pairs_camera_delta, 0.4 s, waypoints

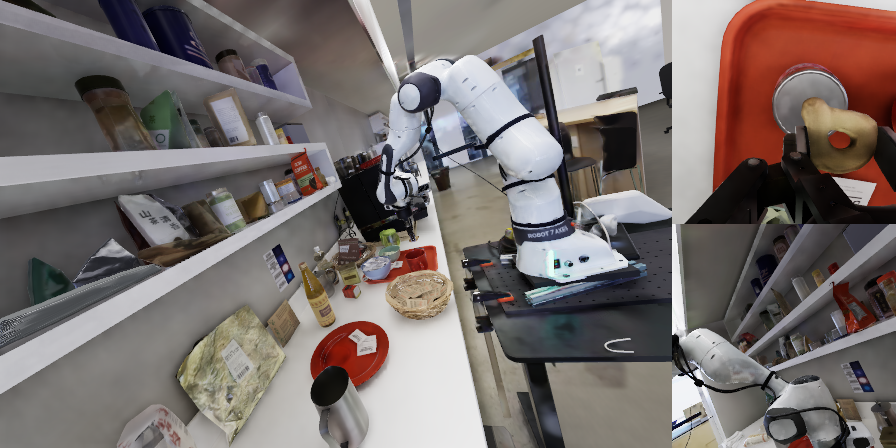R 375 68 1127, 38 90 19, -25 30 -92, 46. Camera 547, -36 -91 -20

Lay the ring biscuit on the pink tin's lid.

position x=+9 y=+20 z=+19 rotation rx=+0.1 ry=-1.2 rz=+0.7 grip=+1
